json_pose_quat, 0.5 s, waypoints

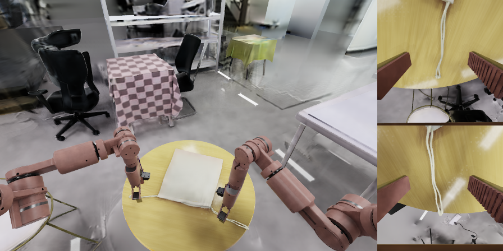R 413 -151 34, 1 1 -100, 83 -56 0, 81. L 498 207 32, -1 -2 -100, -99 -11 1, 81. Base. Camera 56 0 740, 79 0 -61, 0 -100 0
{"right": {"position": [0.413, -0.151, 0.034], "rotation": [0.003, -0.883, -0.469, -0.009], "gripper": 0.081}, "left": {"position": [0.498, 0.207, 0.032], "rotation": [0.011, 0.747, -0.665, 0.006], "gripper": 0.081}, "base": [0.000, 0.000, 0.000]}

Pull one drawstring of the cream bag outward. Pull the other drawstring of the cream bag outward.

{"right": {"position": [0.409, -0.143, 0.029], "rotation": [-0.001, -0.877, -0.480, -0.002]}, "left": {"position": [0.496, 0.201, 0.027], "rotation": [0.002, 0.734, -0.679, -0.004]}}
